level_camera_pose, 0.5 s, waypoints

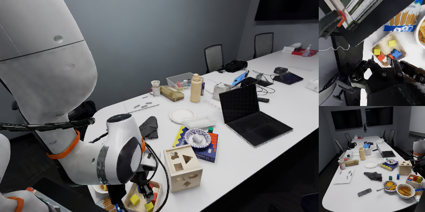R -92 559 246, 10 98 -15, -54 18 82, 52. Camera 683, -4 55 84, 100 7 0
R477640311510598485446518582052

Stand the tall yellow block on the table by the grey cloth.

R476652309509599486447517583052
